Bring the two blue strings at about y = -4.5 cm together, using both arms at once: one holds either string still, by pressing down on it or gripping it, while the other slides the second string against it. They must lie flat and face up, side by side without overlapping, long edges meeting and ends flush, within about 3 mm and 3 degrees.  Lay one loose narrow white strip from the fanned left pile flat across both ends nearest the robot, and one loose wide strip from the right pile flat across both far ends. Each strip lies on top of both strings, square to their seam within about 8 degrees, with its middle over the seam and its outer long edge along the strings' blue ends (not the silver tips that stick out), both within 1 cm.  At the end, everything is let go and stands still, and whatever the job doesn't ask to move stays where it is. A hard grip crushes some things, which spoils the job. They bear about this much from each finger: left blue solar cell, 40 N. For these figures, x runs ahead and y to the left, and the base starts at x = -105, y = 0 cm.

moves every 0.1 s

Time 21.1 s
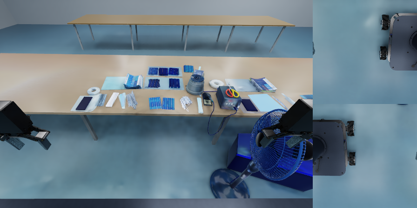C543 R610614313498600500600502498086 L392615313500600498600500499087 E500543

B505500501
R498500500 L499498503 B510500501
R498499500 L499498503 B515500501
L500499502 B518500500
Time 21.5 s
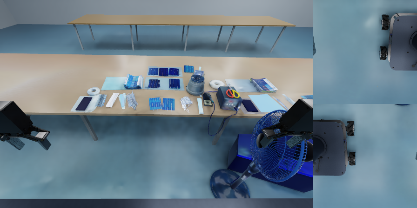C543 R607616315498600500600502499086 L389617313500600498600500500086 E500543

B518500500
L499499501 B518500500
B518500500
B518500500
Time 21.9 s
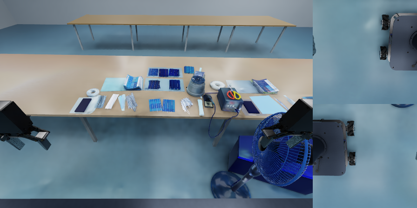C543 R608613317498600500600502500086 L391614313500600498600500500086 E500543

B519500500
B519500500
B519500500
B518500500
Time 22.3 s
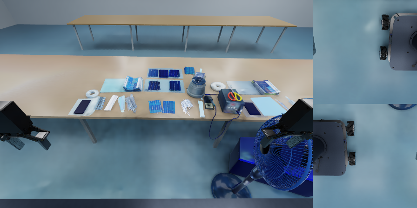C543 R607613319498600500600502499086 L390614318500600498600500500086 E500543

B518500500
B518500500
B518500500
B519500500
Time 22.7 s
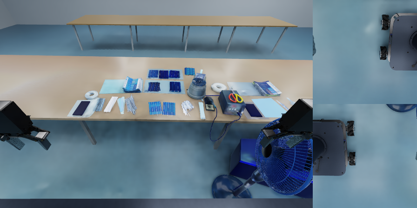C543 R606615315498600500600502497086 L388616317500600498600500498086 E500543

B519500500
B519500500
B518500500
B518500500
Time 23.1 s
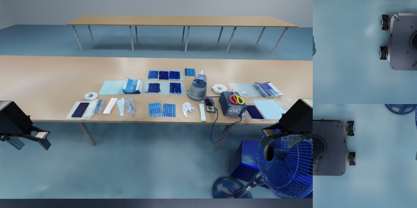C543 R608613316498600500600502499086 L390614313500600498600500500086 E500543

B518499500
B518499500
B519499500
B519499500
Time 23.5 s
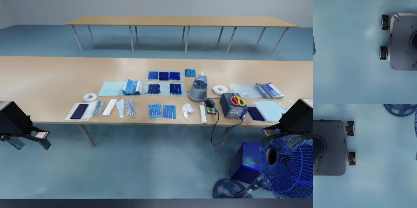C542 R609612318498600500600502499086 L391613316500600498600500500086 E500543

B519499500
B518499500
B518499500
B518499500
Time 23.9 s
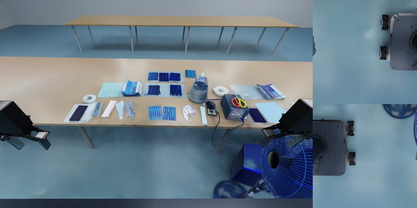C543 R609615316498600500600502499086 L391616315500600498600500499086 E500543

B518499500
B519499500
B519499500
B519499500
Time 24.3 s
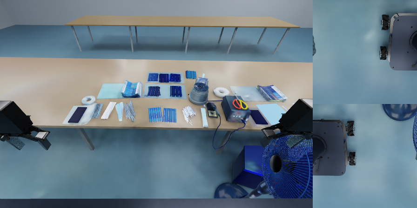C543 R605613313498600500600502499086 L388614312500600498600500499086 E500543

B518499500
B518499500
B518499500
B518499500
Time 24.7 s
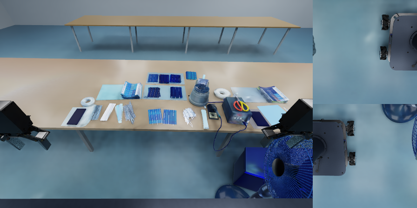C543 R607610315498600500600502499086 L389611314500600498600500499086 E500543

B519499500
B519499500
B519499500
B518499500
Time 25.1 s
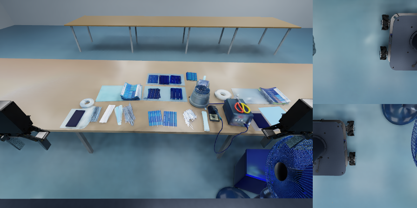C543 R609614317498600500600502500086 L391615314500600498600500500086 E500543

B518499500
B518499500
B518499500
B518499500
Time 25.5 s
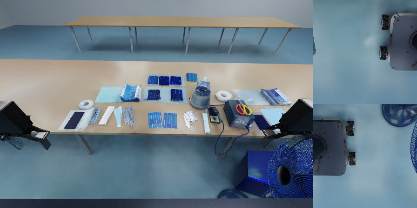C542 R614615315498600500600502499086 L397616312500600498600500500086 E500543

B518499500
B519499500
B519499500
B519499500
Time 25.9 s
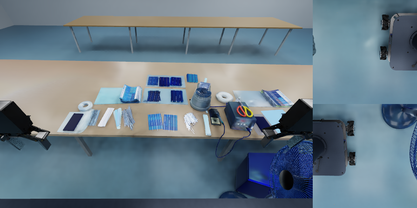C542 R603615317498600500600502500086 L385616314500600498600500500086 E500543

B519499500
B518499500
B518499500
B518499500
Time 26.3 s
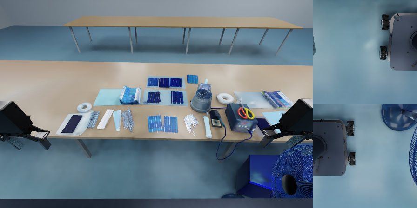C543 R603614309498600500600502497086 L385615311500600498600500498086 E500543

B518499500
B518499500
B518499500
B519499500
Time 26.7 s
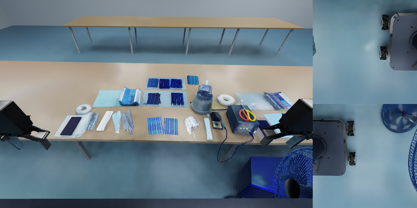C543 R608616316498600500600502501086 L391617310500600498600500502086 E500543

B519499500
B519499500
B519499500
B518499500
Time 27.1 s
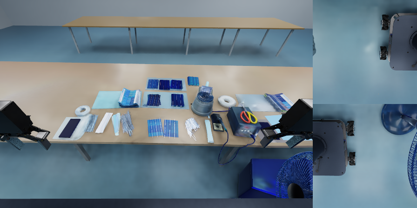C543 R603616314498600500600502500086 L385617311500600498600500500086 E500543

B518499500
B518498500
B518498500
B518499500
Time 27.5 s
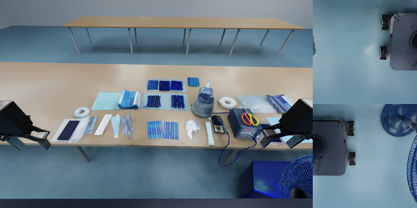C542 R611615315498600500600502499086 L393616313500600498600500500086 E500543

B519499500
B519499500
B519499500
B518499500
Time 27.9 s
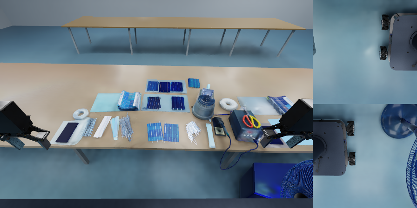C543 R607614316498600500600502500086 L389615313500600498600500500086 E500543

B518499500
B518499500
B518499500
B519499500
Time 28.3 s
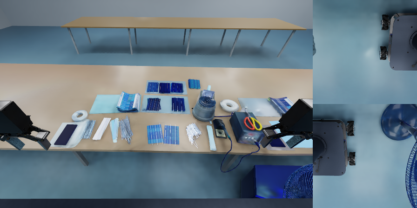C543 R606614316498600500600502500086 L388615313500600498600500500086 E500543

B519499500
B519499500
B518499500
B518499500
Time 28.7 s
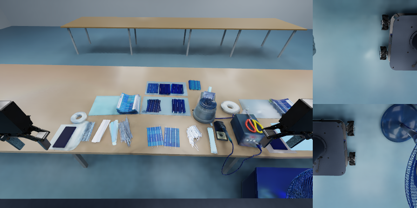C543 R608614314498600500600502499086 L391615312500600498600500500086 E500543

B518499500
B518499500
B519499500
B519499500
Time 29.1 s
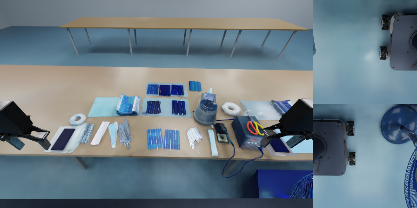C543 R607613317498600500600502499086 L389614314500600498600500500086 E500543

B519499500
B518499500
B518499500
B518499500
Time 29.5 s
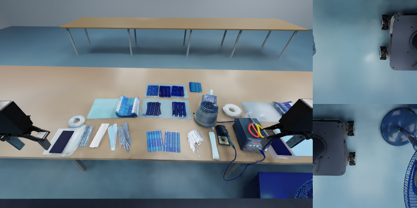C543 R608614317498600500600502499086 L390615314500600498600500500086 E500543

B518499500
B519499500
B519499500
B519499500
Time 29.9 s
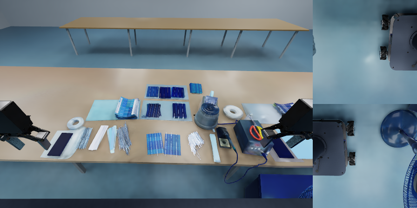C543 R608614315498600500600502499086 L390615312500600498600500500086 E500543

B518499500
B518499500
B518498500
B518498500
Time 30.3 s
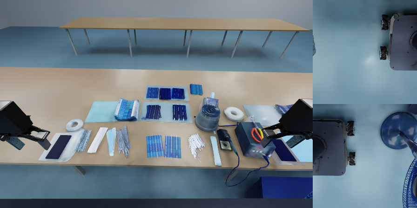C543 R606611314498600500600502498086 L389612314500600498600500499086 E500543

B519499500
B519499500
B519499500
B518499500
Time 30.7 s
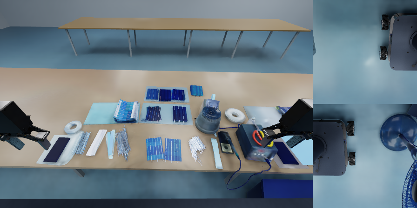C543 R608619316498600500600502498086 L391620317500600498600500498086 E500543

B518499500
B518499500
B518499500
B519499500
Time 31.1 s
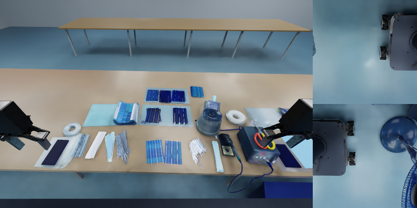C543 R608618319498600500600502499086 L390619316500600498600500500086 E500543

B519499500
B519499500
B518499500
B518499500
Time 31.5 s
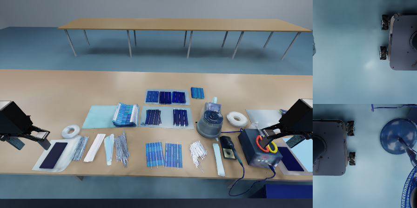C543 R608614314498600500600502497086 L390615316500600498600500497086 E500543

B518499500
B518499500
B518499500
B518499500
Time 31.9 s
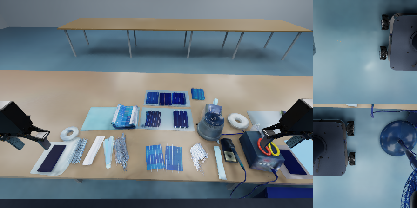C543 R607613317498600500600502499086 L389614316500600498600500499086 E500543

B519499500
B519499500
B519499500
B519499500
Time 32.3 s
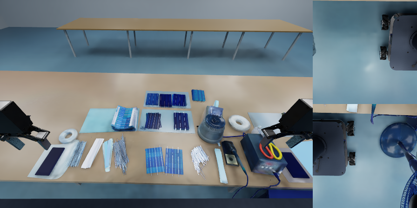C542 R608614316498600500600502499086 L391615315500600498600500499086 E500543

B518499500
B518499500
B518499500
B518499500
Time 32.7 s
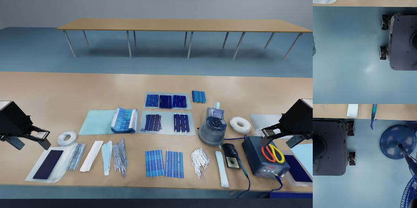C543 R607616313498600500600502498086 L389617314500600498600500498086 E500543

B518499500
B518499500
B519499500
B519498500
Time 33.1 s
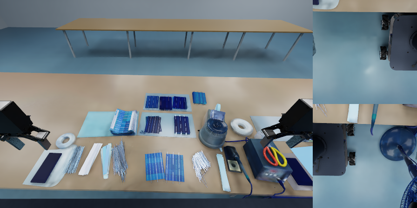C543 R605612318498600500600502499086 L388613316500600498600500499086 E500543

B519498500
B519499500
B518499500
B518499500
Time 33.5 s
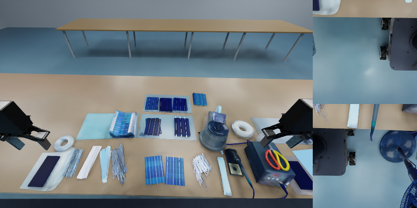C543 R609613316498600500600502499086 L391614313500600498600500500086 E500543

B518499500
B518499500
B518499500
B519499500
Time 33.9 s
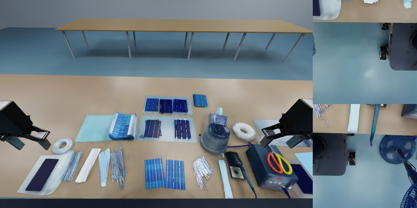C543 R611610313498600500600502499086 L394611310500600498600500500086 E500543

B519499500
B514499500
B509499500
hold
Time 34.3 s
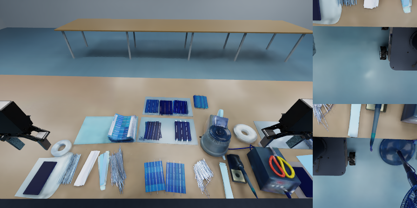C543 R606615316498600500600502500086 L388616311500600498600500501086 E500543

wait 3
L501500502
L502503504500498500500
L504507508500495500500
L507510512501492500500
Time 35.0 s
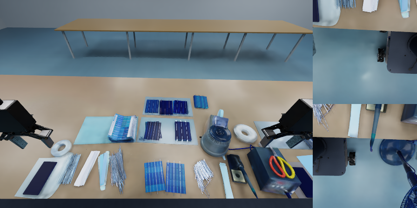C543 R606615315498600500600502500086 L390618313500600499600500507086 E500543

L509513515501491500500
L512517517501489500500
L515521520501487499500
L517525521501486499500
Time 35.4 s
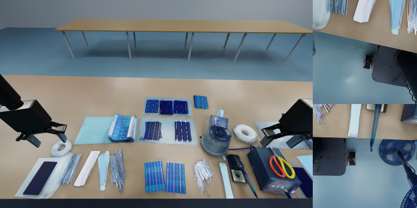C543 R606615315498600500600502500086 L395626322501600501597499526086 E500543

L521528522501485499500
L524531522501485498500
L527534522501483498500
L531537520501482497500
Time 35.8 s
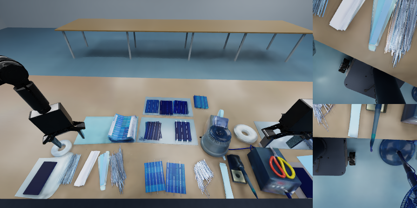C543 R606615315498600500600502500086 L406639331504600503586495550086 E500543

L536540518501482496500
L538543515500482496500
L542544512500482495500
L545544508500481494500
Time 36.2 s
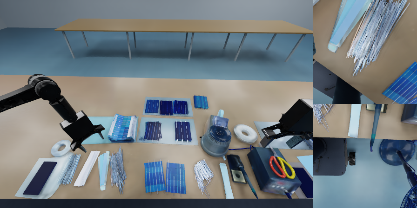C543 R606615315498600500600502500086 L423658338509599506567489574086 E500543

L548544504499482493500
L550544501498482492500
L552543497497482492500
L553540492497482492500
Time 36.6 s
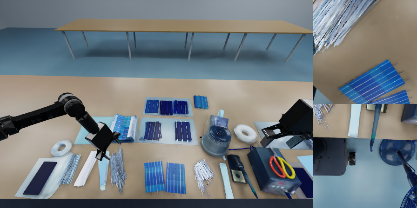C543 R606615315498600500600502500086 L445676339519598507540486590086 E500543

L553537488496483491500
L552534486495484491500
L551531484495484492500
L549527482495486492500
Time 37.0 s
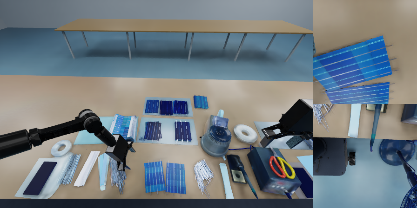C543 R606615315498600500600502500086 L467691333530595506514489598086 E500543

L545523481495487492500
L541519481495488493500
L536516482495490494500
L531513485496492494500
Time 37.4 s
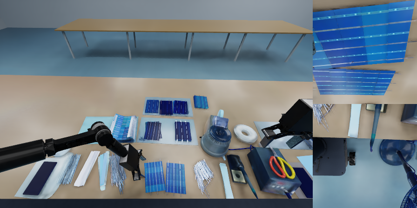C543 R606615315498600500600502500086 L483699326539592506495496600086 E500543

L525509487497493495500
L517506490497495497500
L510503495498498498500
L504501498
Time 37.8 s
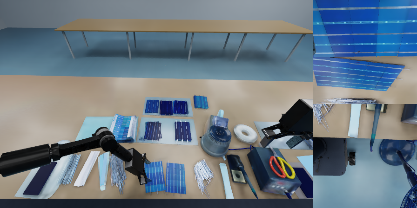C543 R606615315498600500600502500086 L490701323542590505489499599086 E500543

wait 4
R500501501
R498504503500502500500
R496507507500505500500
R495510510500507500500
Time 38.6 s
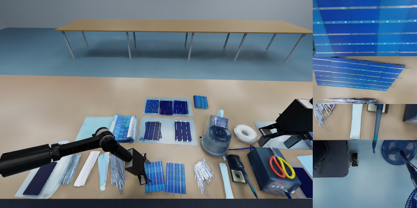C543 R605617317498600500600502495086 L490701323542590505489500599086 E500543

R493514513500509500500
R491518515501511500500
R489521517501513500500
R486524519500514500500
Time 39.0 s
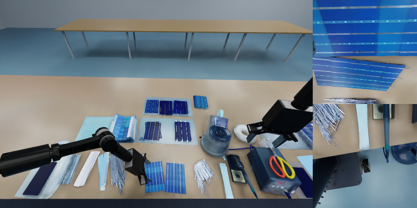C543 R601625324498600502597502476086 L490701323542590505489500599086 E500543

R483528519500515500500
R481532519501516501500
R478534518501517502500
R475537516500518502500
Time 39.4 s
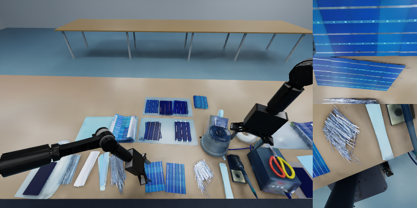C543 R592639333497600503587504451086 L490701323542590505489500599086 E500543

R472540514500518502500
R469542512500518503500
R466544510499518504500
R464544507499519505500
